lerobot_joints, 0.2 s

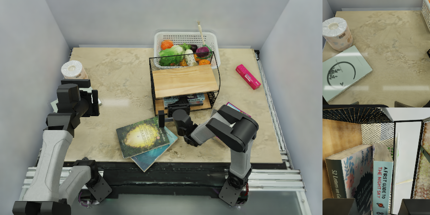R joints -7 110 34 58 39 -77, 364 -97 84, 96 15 -24, 24 2 97, 17. L joints 46 49 49 -40 0 1, 250 309 192, 76 0 -65, 0 -100 0, 60. Camera -158 14 939, 49 0 -87, 1 -100 1
{"right_j1.pos": -7.0, "right_j2.pos": 110.5, "right_j3.pos": 34.4, "right_j4.pos": 57.8, "right_j5.pos": 39.4, "right_j6.pos": -76.8, "right_grip.pos": 22, "left_j1.pos": 46.1, "left_j2.pos": 49.2, "left_j3.pos": 48.8, "left_j4.pos": -40.1, "left_j5.pos": 0.2, "left_j6.pos": 0.6, "left_grip.pos": 80}

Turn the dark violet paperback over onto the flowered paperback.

{"right_j1.pos": -7.3, "right_j2.pos": 109.3, "right_j3.pos": 35.0, "right_j4.pos": 53.9, "right_j5.pos": 38.8, "right_j6.pos": -75.3, "right_grip.pos": 57, "left_j1.pos": 46.1, "left_j2.pos": 49.2, "left_j3.pos": 48.8, "left_j4.pos": -40.1, "left_j5.pos": 0.2, "left_j6.pos": 0.6, "left_grip.pos": 80}
